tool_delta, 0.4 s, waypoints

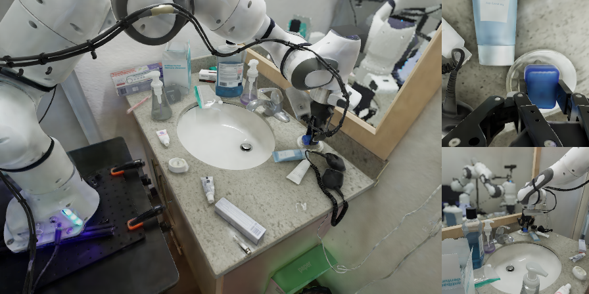R 321 532 605, 5 100 4, -6 -4 100, 37. Camera 570, 2 69 72, 100 -3 0

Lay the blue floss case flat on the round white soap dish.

R494502507501499503464
